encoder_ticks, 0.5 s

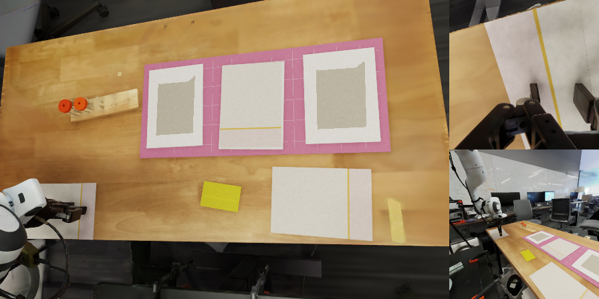R joints 43 31 4 -124 -9 154 67, 379 403 15, 0 -3 -100, 22 97 -3, 37. Camera 425 -196 706, 15 26 -95, 2 -96 -26
2533,2405,2091,638,1942,3798,2808,37

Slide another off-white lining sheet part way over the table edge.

2529,2341,2090,513,1937,3845,2811,36
